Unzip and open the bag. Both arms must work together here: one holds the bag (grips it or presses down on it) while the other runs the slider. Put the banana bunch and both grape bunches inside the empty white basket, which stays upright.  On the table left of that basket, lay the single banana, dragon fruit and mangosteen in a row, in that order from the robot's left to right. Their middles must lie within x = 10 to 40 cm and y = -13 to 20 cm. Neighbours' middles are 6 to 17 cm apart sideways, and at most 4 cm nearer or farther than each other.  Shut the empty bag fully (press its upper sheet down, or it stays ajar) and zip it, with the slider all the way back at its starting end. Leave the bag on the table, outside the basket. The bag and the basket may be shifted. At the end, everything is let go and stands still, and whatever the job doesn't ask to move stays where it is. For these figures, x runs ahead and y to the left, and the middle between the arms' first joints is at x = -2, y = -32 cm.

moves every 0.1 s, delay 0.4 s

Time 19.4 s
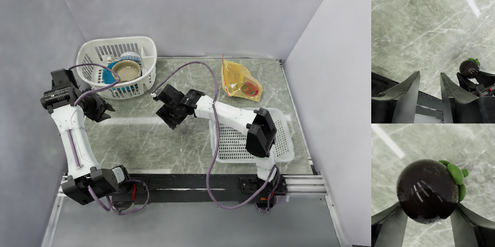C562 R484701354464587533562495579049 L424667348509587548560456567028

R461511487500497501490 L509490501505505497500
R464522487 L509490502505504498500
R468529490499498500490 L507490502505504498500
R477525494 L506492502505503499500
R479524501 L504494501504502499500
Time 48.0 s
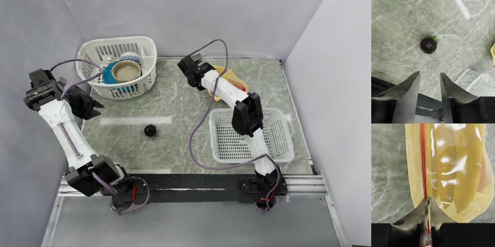C562 R528701407537565566582443511003 L416664349513584553557450565028

R458494469499487504498
R458494467498487504498
R459494465498486504498
R465494468498488504498
R464494465498486504498
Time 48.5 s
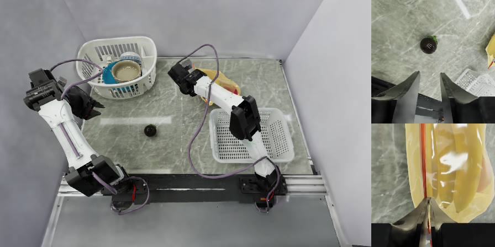C562 R517701399529565570580443520003 L416664349513584553557450565028

R462494463498485504498
R466494467498487503498
R467494467498487503498
R470494470498488503498
R475494472498488503498
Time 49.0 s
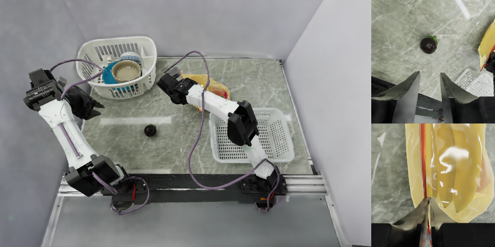C562 R505701389520565573577443530003 L416664349513584553557450565028

R482494478498491503498
R484494480498491503498
R484494481497492503498
R484494481498492503498
R484494481497492503498
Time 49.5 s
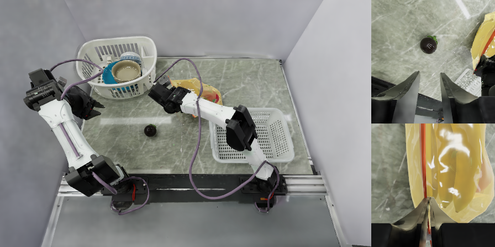C562 R496701381512565575573443538003 L416664349513584553557450565028

R484494480497492503498
R485494481497492503498
R485494481497492503498
R486494482498492503498
R488494484498493503498
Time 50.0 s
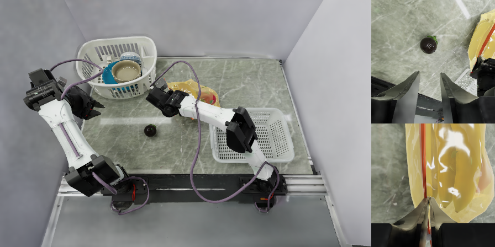C562 R493701378509565575572443541003 L416664349513584553557450565028

R490494486498494503498
R491494488497495503498
R492494489497495503498
R492494489497495503498
R493494489497495503498
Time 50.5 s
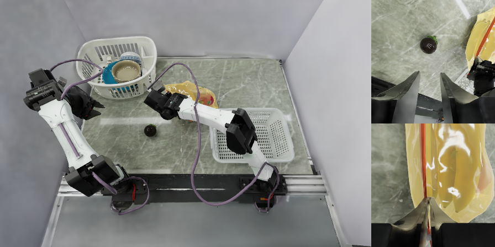C562 R491701376506565575571444543003 L416664349513584553557450566028

R493495490498495502498
R495496492499497501498
R497498497
hold
R502500503
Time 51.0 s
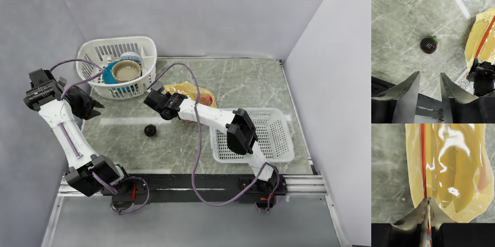C562 R490700374503567574570446546003 L416664349513584553557450566028

R502500503
R502500503
R502500503
R502500502
R501500502
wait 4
R501500501500500500518
R501500501500500500518
R500501501500500500516
R498503499
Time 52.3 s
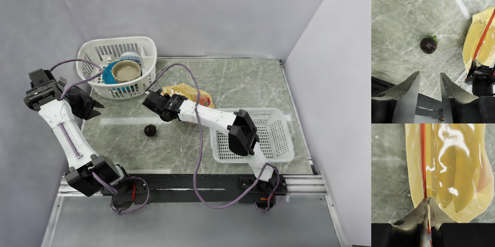C562 R489699372501567574570447548003 L416664349513584553557450566028

R498503498
R497503498498499502500
R498503498
R499495494 L514505501500502500514
R500488491 L529509502500503500514
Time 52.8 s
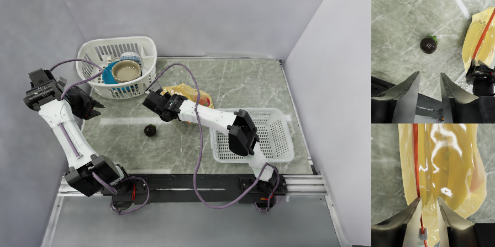C562 R490699373503565576569444546020 L416664349513584553557450566028

R501480487 L541513503500504500510
R505479493495497504540 L543511503501503502500
R510480501493495507540 L539509505503500503500
R513484506491493510532 L536510507503499503500
R516493513490491510506 L535512508503498502500
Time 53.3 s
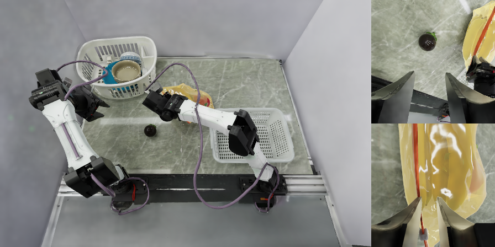C562 R489697373502565576570445546020 L424667349517585549560451563042

R515504517489490510500 L535511510503497502500
R511511517488488510500 L535511511503497502500
R505513515488487511500 L536510512504497501500
R503511514488486512500 L536510512504497501500
R501508514489486513500 L536510513505496501500
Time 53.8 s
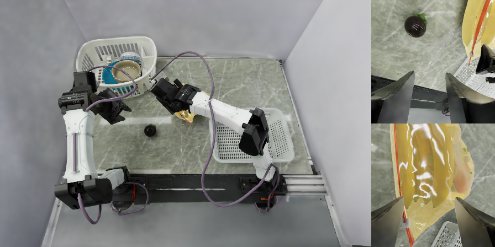C562 R494687376492568573574455550064 L441672349521586547565452558042

R497510510489485514500 L537509513505497501500
R493514506489485514500 L537511515504497501500
R489519501489485514500 L537513516504497501500
R485522498489485514500 L538514516503497501500
R484523497490486514500 L539514515504497501500
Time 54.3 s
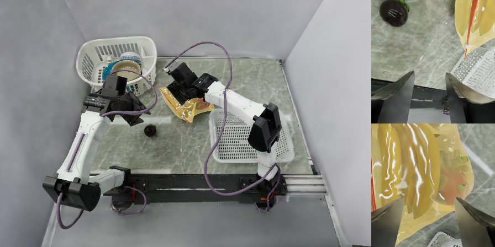C562 R501687387475573564574472561064 L461677349524586546570452553042

R484522497491487514500 L537512515504497500500
R485518497493490511500 L526508514504497500500
R487516496494492508500 L521507513504496500500
R489515495496494505500 L517505512504497501500
R491518494496495503500 L518505510504498501500
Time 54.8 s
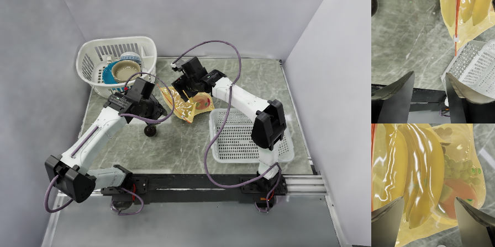C562 R500693389458574553570488571064 L478683350525586544572453550042

R494521494496495502500 L517504510504498501500
R495521494496496501500 L514501510505498500500
R495520494496496501500 L511499510505498500500
R496518495496496501500 L510498510505498500500
R496518494496496501500 L509499510504498500500
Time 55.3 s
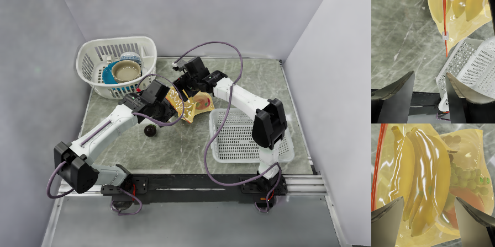C562 R498694390453572551568493573064 L486687351525586544573453550042

R496519494496496501500 L509498510504498500500
R497519494496497500500 L509497509504498500500
R497518494496497500500 L507495509505498500500
R497516495496497501500 L505493509505498500500
R496516494496497501500 L503492510505498499500
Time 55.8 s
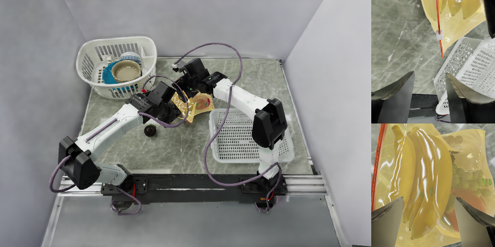C562 R498695390452571551568493573064 L489689352526586543573453550042

R497516494496497500500 L502492510505498499500
R497516494496497500500 L502492510505498500500
R497515495496497500500 L502492509505498500500
R497512496497497500500 L502493508504498500500
R498509498 L502494506503499499500
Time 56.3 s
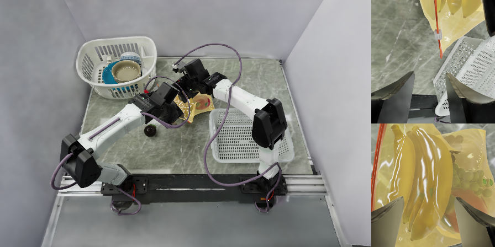C562 R497696390452571551568493573064 L491689352526586543573453549042

R499508499 L501496503
R500508499
R501508499
R501508499
R501508498
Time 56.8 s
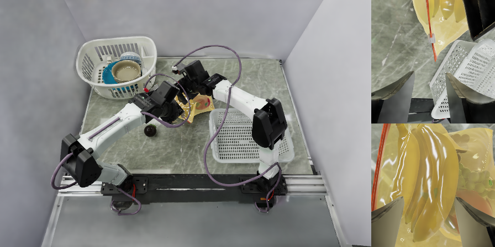C562 R497697389449571549566495575064 L491688354525584547572451549042

R501508498
R501507497497501499500
R501507497497501499500
R501507497497501499500
R501506497
